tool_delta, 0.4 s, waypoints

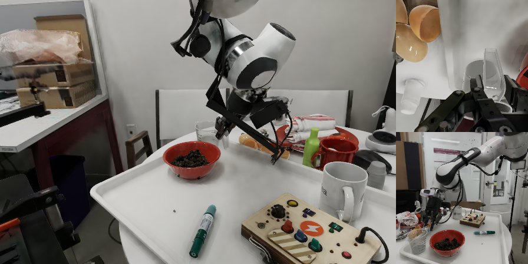R 58 322 733, -37 86 36, -70 0 -72, 27. Camera 405, -2 39 92, 100 5 0

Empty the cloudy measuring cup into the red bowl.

R506501501499503499473
